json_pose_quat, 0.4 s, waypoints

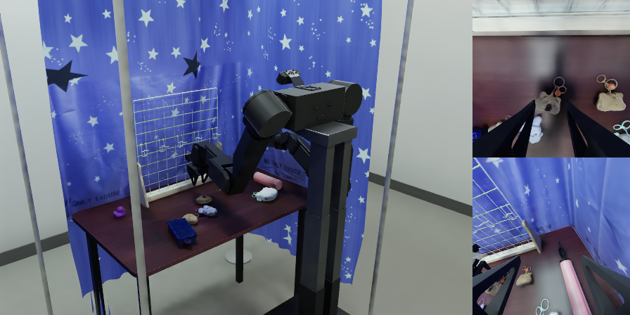R 445 -235 227, 94 -1 -35, -12 -95 -30, 99. L 533 103 89, 14 2 -99, 1 -100 -2, 49. Camera -984 1163 881, 72 -61 -34, -65 -76 0
{"right": {"position": [0.445, -0.235, 0.227], "rotation": [0.088, -0.810, 0.135, -0.564], "gripper": 0.099}, "left": {"position": [0.533, 0.103, 0.089], "rotation": [0.009, -0.997, -0.005, -0.072], "gripper": 0.049}}

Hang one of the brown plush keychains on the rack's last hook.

{"right": {"position": [0.444, -0.235, 0.226]}, "left": {"position": [0.540, 0.082, 0.060], "rotation": [0.002, -1.000, -0.007, 0.002]}}
